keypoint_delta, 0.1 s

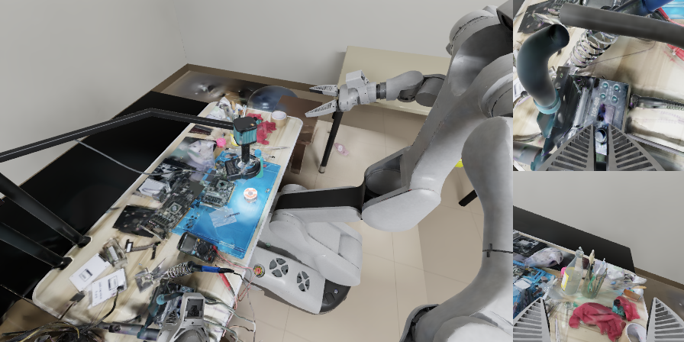R 219 484 812, -87 37 33, 22 -31 93, 119. L -207 692 106, -39 81 43, 91 40 7, 13. Camera 748, 0 74 67, 100 0 0

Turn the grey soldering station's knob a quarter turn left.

L500500500493497500507503501
